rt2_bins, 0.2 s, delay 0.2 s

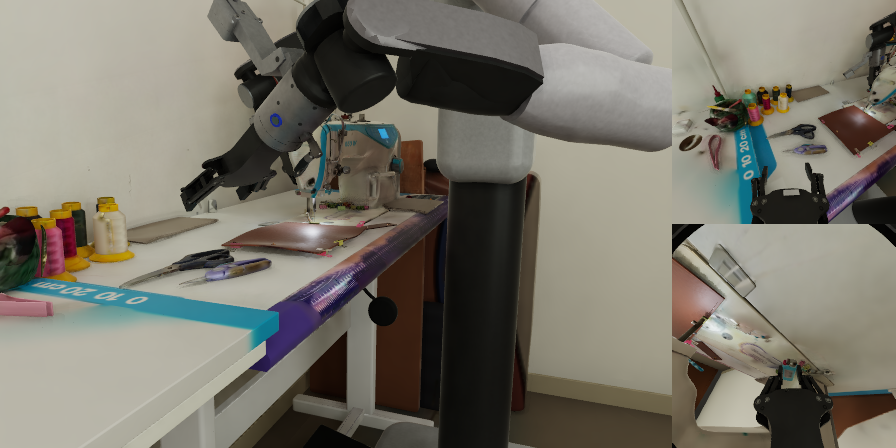R 447 -229 61, -34 -31 -89, 79 -61 -8, 24. L 257 424 135, 75 -32 -58, -38 -93 3, 70. Camera -122 987 224, 37 -91 -19, -93 -37 0

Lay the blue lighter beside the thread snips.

0 136 140 127 126 122 163 255 128 128 128 128 128 128 0
